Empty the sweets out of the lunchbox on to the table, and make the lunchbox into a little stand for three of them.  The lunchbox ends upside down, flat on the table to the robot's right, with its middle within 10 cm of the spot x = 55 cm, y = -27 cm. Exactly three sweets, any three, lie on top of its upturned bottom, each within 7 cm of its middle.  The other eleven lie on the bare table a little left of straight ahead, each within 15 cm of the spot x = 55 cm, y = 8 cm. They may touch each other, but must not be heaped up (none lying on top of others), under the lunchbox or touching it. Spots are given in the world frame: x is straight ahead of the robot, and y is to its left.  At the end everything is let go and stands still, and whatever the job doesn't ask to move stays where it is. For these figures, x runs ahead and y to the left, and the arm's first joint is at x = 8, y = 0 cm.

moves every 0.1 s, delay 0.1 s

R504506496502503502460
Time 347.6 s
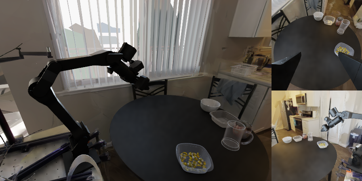C524 R513569410561566544556503417086

R508511492503505504460
R517524481506512508469
R524534474510516512491
R530543469512520515509
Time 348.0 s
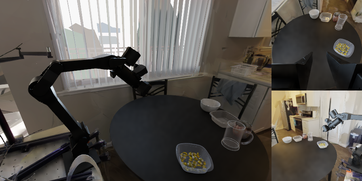C524 R519578403561569539541515410042

R531544468512521515500
R532545467512521515500
R532545466513521515500
R532544466513521515500
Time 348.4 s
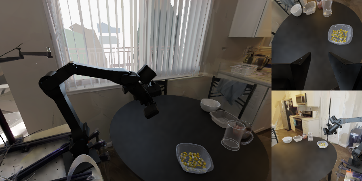C524 R532596390556575534508536407040

R532544466513522515500
R533543466513522515500
R533543466513522515500
R533542466513521515500
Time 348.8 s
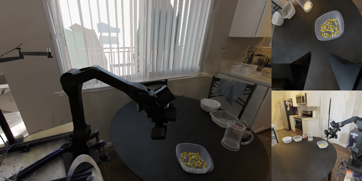C524 R544614376549581531470549418040

R533543466513521515500
R533540467512521514500
R531538470511520513500
R522526479508514509500
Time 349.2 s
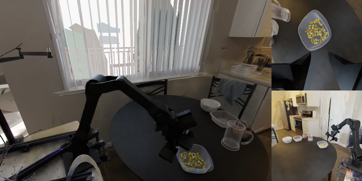C524 R557631363541586530438551440040

R514516486505509506500
R507506494502503502500
R503502498
hold
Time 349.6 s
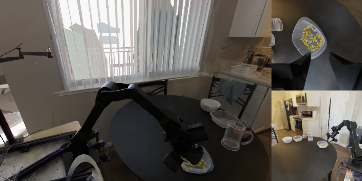C524 R560635359539587531431550447040

hold
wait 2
R502507501
R503515502
R505532503500499501500
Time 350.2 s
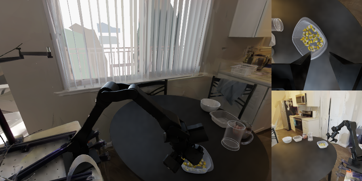C524 R561638360540586531432550447040

R507543503500498501500
R507539504
R507528504
R507518505501499499500
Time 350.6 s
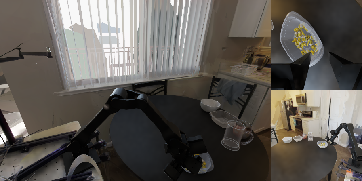C524 R563652362538587532433550446040

R506514504
R506510503
R505509503
R503505502500500500475
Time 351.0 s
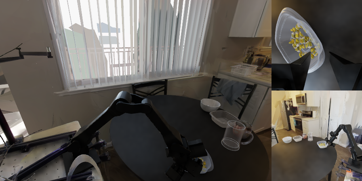C524 R565657363538586533433551445040

R501502500500501500475
R501500499500501500488
hold
hold
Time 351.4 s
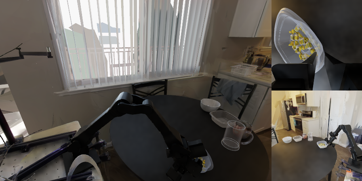C524 R565657363538586533433551446014

hold
hold
R500500500500500500486
R500500500500500500486
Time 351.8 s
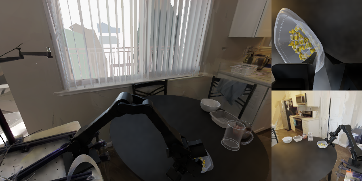C524 R566657363539586533433551446012

R500500500500500500489
R500500500500500500489
R499501500500500500489
R500496500502503497490
R500492501504507494490
R500483500507515489490
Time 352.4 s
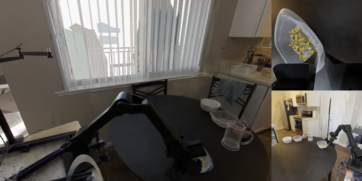C524 R565657363543584533432554450011

R501477500510520485490
R500481500509517487490
R501486500507512490491
R501492500503505495491
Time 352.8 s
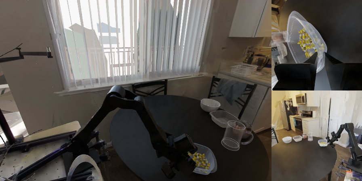C524 R566649363564572529434570472010

R500497500
R501498500
hold
R501498500
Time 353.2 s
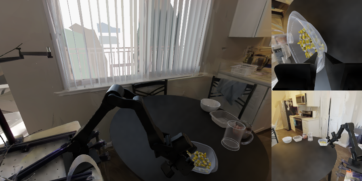C524 R566649363565571528434571474010

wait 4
R495499502497498500491
R491496504494496500491
R482492509489490499491
R475488513485486499491
R470485519480480498491
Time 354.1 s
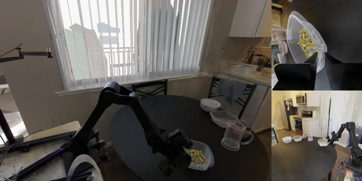C524 R560645366562573527440567457010

R469483523478477498491
R470483530477473497491
R472482535477471497491
R477484539478470496491
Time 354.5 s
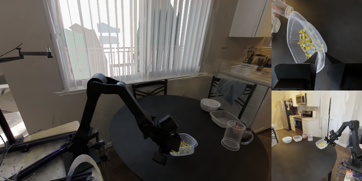C524 R548638378555579526466550420010

R480486541480470495491
R483489543483470493491
R485490545485471491491
R483492551485470489491
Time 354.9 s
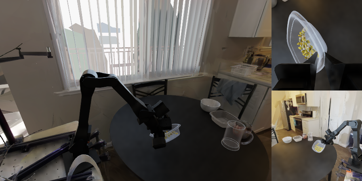C524 R540633395551581530508530405010

R480493555485468488491
R476493559486467485491
R472494561488467484491
R470495558489468483491
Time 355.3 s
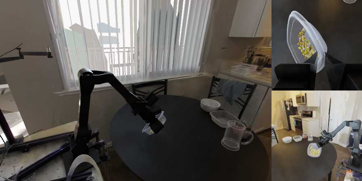C524 R531631418551577538554506416010

R469497554490470483491
R472497544492474482491
R475497536493477483491
R483496521496483484491
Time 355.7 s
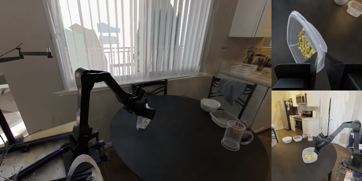C524 R519629436551570550581481444010

R490495510498487485491
R498496500500492486491
R503496497502495486491
R510498493502498487491
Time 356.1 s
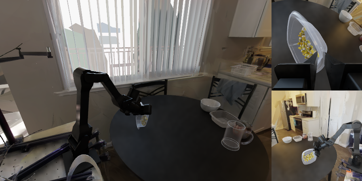C524 R518628438556559558582464456010

R514498493501499488491
R522498491501502490491
R528498490501504491491
R533499488501505492491
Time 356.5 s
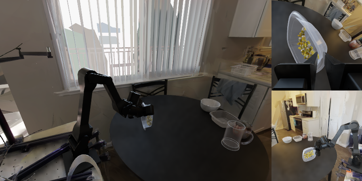C524 R526627434565549557576454454010

R536498487501505491491
R535499486500505491491
R532499485499505491491
R524499484499504489491
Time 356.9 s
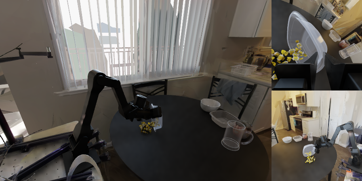C524 R540627429575540553566445448010

R518500482498503487491
R511501482496502486491
R509502482495502485491
R510502479492502488491
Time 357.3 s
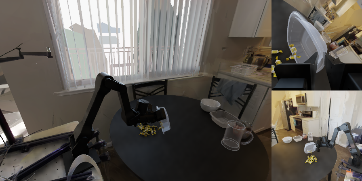C524 R546626422583527550553432450010

R512499476490503491491
R514499472488505493491
R515499469488505493491
R516497466487506493491
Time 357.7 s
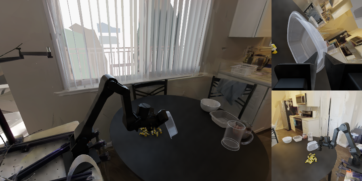C524 R552626412588524541541419459010

R518497462486507493491
R519499462485507494491
R521498461486507495491
R522498462487507496491
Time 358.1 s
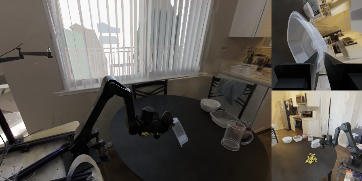C524 R560624396593523529531409473010

R522499462487507496491
R521500465487506496491
R521501467488506497491
R519502471490506498491
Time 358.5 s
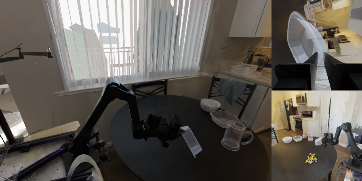C524 R569624382596521517524404487010

R518502474491505498491
R516503480493504499491
R514503484494503499491
R511506487495502499491
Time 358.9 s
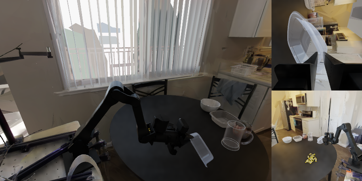C524 R575625373597521510521402496010

R510510489496502499491
R508509492497501499491
R506507494
R502505497
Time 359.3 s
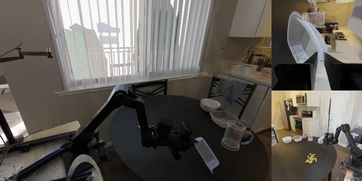C524 R579628369598520507520402499010

R501502499
hold
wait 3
R498501500500501500514
R497500501499501500511
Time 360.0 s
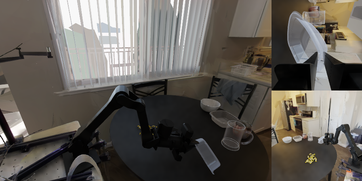C524 R579628369598520507520402499010

R494502500499500502522
R492501499500500503508
R488504499500500505522
R485507499499500507514
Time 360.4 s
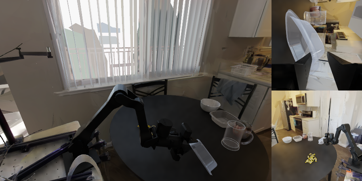C524 R576629369597523506523403500040

R484510499499500508522
R483512498499500509512
R483516498499500509522
R483519498499501510512
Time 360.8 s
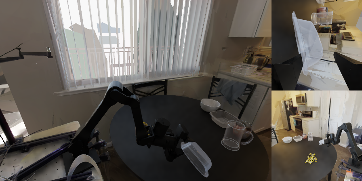C524 R569633368594534506534406501069

R486523499499500510516
R487525500500500511506
R490527499500500510505
R491530499499500509500
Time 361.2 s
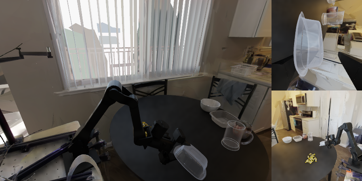C524 R563642368588547506547412502086

R494529499499500508500
R496526500499500507500
R497521500500500506500
R498518499500500505500
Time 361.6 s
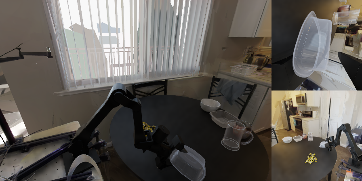C524 R561652368583556505555417503085

R499513500500500504500
R500508500
R491505499
R482502499
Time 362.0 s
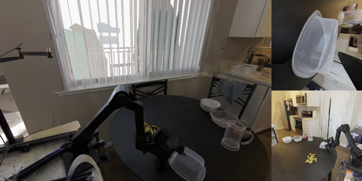C524 R560656368581558505558419503085

R474502498
R472502497
R471501497
R472501498
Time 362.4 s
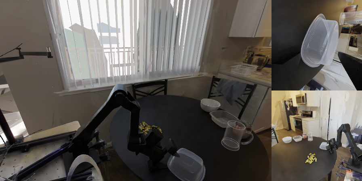C524 R549656367581558505558419503085

R475494506502502503500
R478487513504504506500
R480475529508508510500
R480467539511511514500
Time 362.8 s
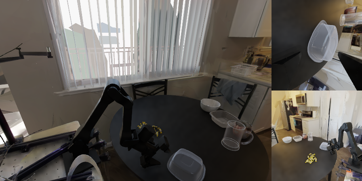C524 R540650372577563504563423496085

R476468548514514518460
R470475550516516521460
R464482553517517523460
R461486553517518523480
